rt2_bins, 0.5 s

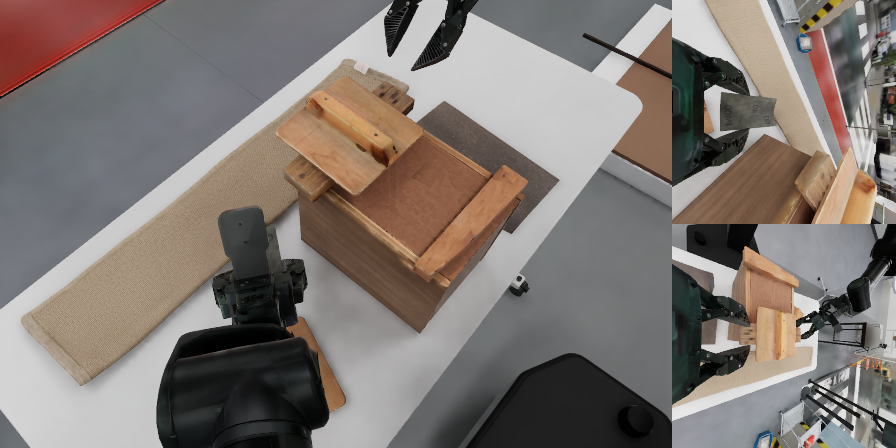R 553 -90 286, 3 68 -73, 100 2 6, 38. L 549 217 97, 58 -39 -71, -56 -83 0, 64. Camera 234 389 780, 36 -38 -85, -73 -68 0

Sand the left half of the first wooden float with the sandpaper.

0 128 128 128 128 128 128 154 130 133 169 129 124 57 114
